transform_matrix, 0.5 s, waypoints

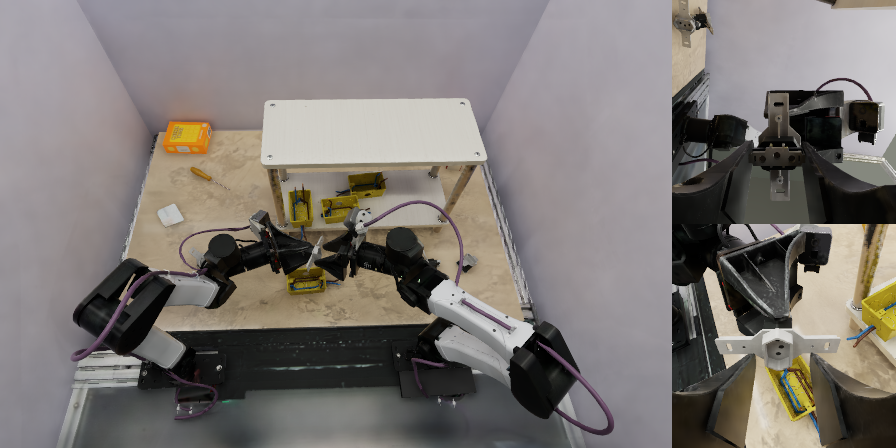R 203 -45 209, 39 91 -14, 89 -41 -18, 46. L 219 -5 200, 31 -95 0, 24 8 97, 39. Camera -166 -26 983, 50 -6 -87, -7 -100 3
right matrix: 0.223 0.893 0.391 0.203 0.049 -0.411 0.910 -0.045 0.974 -0.184 -0.136 0.209; gripper: 0.046
left matrix: 0.918 0.243 0.314 0.219 0.304 0.081 -0.949 -0.005 -0.256 0.967 0.001 0.200; gripper: 0.039

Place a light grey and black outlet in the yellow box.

right matrix: 0.218 0.893 0.395 0.203 0.044 -0.413 0.910 -0.043 0.975 -0.181 -0.129 0.212
left gripper: 0.000
